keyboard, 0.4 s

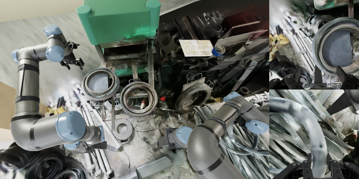R 681 879 193, -4 100 4, -86 -5 51, 38. L -445 711 540, -5 100 -5, 100 5 -1, 87. Camera 1090, -2 89 46, 100 2 0

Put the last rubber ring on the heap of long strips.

R> d40 f20 s107 e13 x38
